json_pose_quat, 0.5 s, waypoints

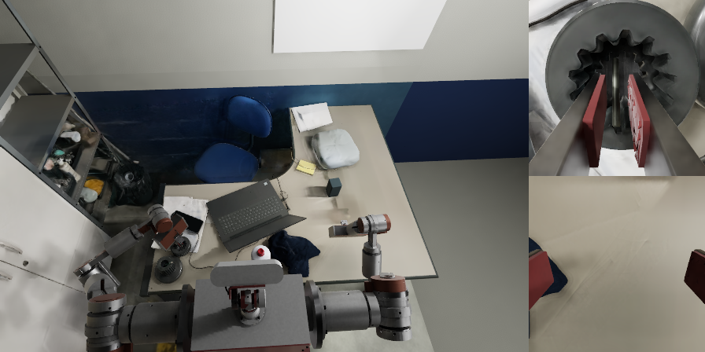R 399 -423 127, 30 1 -96, -1 -100 -2, 84. L 427 353 51, -8 -11 -99, -79 61 -1, 13. Camera -149 -21 1428, 57 -4 -82, -6 -100 1
{"right": {"position": [0.399, -0.423, 0.127], "rotation": [0.008, -0.989, 0.006, -0.150], "gripper": 0.084}, "left": {"position": [0.427, 0.353, 0.051], "rotation": [0.059, 0.441, -0.895, 0.032], "gripper": 0.013}}

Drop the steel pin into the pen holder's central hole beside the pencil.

{"right": {"rotation": [0.008, -0.989, 0.005, -0.149]}, "left": {"position": [0.425, 0.351, 0.034], "gripper": 0.012}}
